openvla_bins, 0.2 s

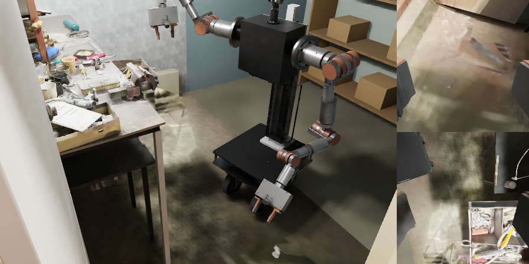R -173 -505 1830, 7 91 41, -90 23 -36, 72. L 285 371 1559, -53 85 -5, -70 -40 59, 72. Base. Head 0 2. Camera 788, 0 -83 -56

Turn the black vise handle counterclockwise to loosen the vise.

128 128 128 128 128 128 254 128 128 128 128 128 128 254 136 130 129 128 128
